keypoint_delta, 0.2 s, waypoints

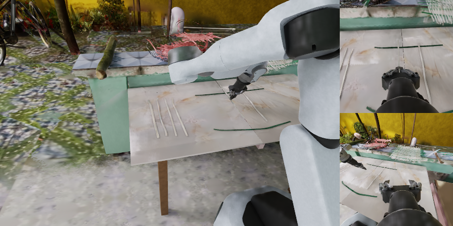R 747 468 851, -39 58 71, 88 1 48, 90. L 331 601 906, -6 90 43, 99 -1 17, 5. Camera 655, 0 61 79, 100 0 0

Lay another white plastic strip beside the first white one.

L535517505495501498505500500
